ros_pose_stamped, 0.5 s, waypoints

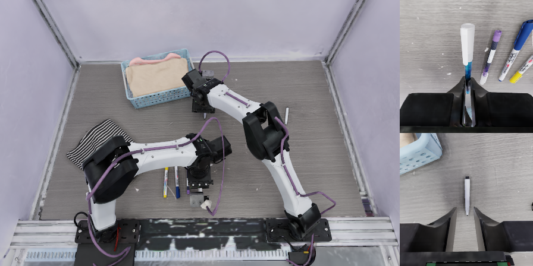R 462 -11 35, 53 -3 -85, -6 -100 -1, 34. L 201 10 42, 1 0 -100, -4 100 0, 8. Camera -159 -9 949, 49 1 -87, 0 -100 -2
right_pose: {position: {x: 0.4623, y: -0.0108, z: 0.0353}, orientation: {x: 0.961, y: -0.031, z: 0.276, w: 0.006}}
right_gripper: {position: 0.0341}
left_pose: {position: {x: 0.2011, y: 0.0101, z: 0.0421}, orientation: {x: -0.022, y: 1.000, z: 0.001, w: 0.004}}
left_gripper: {position: 0.0083}

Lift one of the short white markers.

right_pose: {position: {x: 0.4607, y: -0.0124, z: 0.0114}, orientation: {x: 0.962, y: -0.032, z: 0.271, w: 0.009}}
right_gripper: {position: 0.0343}
left_gripper: {position: 0.0000}
